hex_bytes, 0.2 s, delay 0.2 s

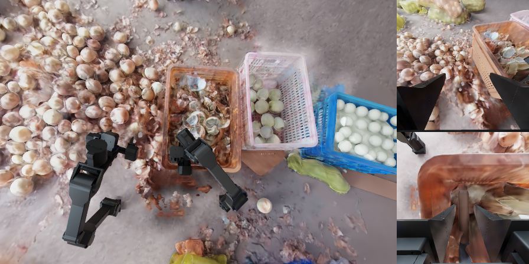R 38 937 80, -36 93 0, 2 1 100, 35. L -199 801 142, 22 64 73, 96 -1 -28, 86. Camera 1181, 13 97 20, 99 -14 0

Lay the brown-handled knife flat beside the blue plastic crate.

8077FA7EE8018067F8FFF800800800800800800010
